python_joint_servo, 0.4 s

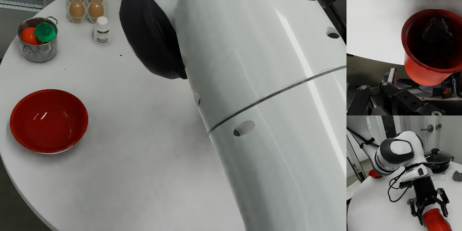R joints 21 72 -39 -106 5 153 110, 479 -302 75, -28 -56 -78, 91 -41 -3, 84. Camera 1 197 862, 55 -18 -81, -10 -98 15
arm.servo_j([0.373, 1.260, -0.685, -1.857, 0.093, 2.676, 1.915])
arm.gripper.move(0.084)

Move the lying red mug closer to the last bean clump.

arm.servo_j([0.350, 1.327, -0.668, -1.793, 0.113, 2.700, 1.945])
